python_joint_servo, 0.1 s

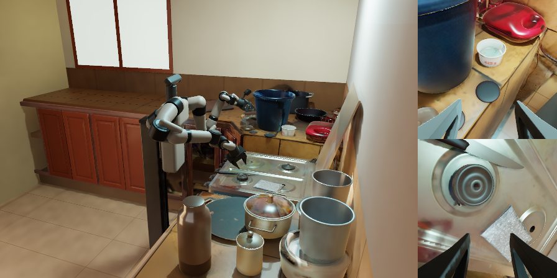R joints -39 78 -51 -138 -21 12 -46, 457 -123 104, 37 34 -86, 72 48 50, 40. L joints 0 19 59 -146 54 89 19, 443 468 263, 80 43 -41, 48 -88 0, 53. Torso joints 709. Base. Camera 662 -1640 807, -23 91 -34, 97 25 0
right.servo_j([-0.673, 1.360, -0.884, -2.413, -0.358, 0.207, -0.806])
right.gripper.move(0.040)
left.servo_j([0.004, 0.335, 1.028, -2.556, 0.940, 1.559, 0.333])
left.gripper.move(0.053)
torso.move(0.709)
base.move(0.000, 0.000, 0.000)

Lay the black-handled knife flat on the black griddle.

right.servo_j([-0.689, 1.335, -0.887, -2.401, -0.438, 0.098, -0.882])
left.gripper.move(0.054)
